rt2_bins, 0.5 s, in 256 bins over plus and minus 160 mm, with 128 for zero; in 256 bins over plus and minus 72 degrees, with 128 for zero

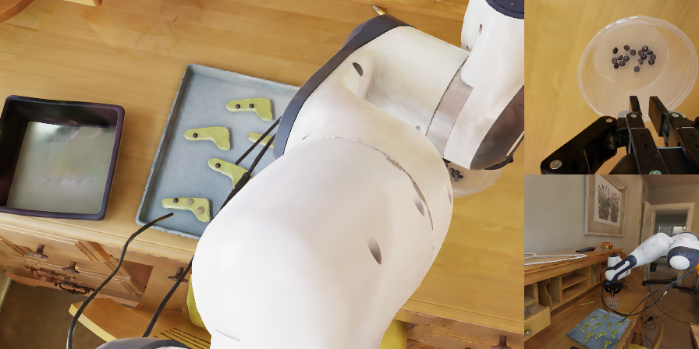R 693 -275 79, 5 -21 -98, 97 24 0, 12. Camera 323 -14 843, 36 3 -93, 8 -100 0

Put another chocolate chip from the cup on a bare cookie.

0 128 129 94 128 128 128 217
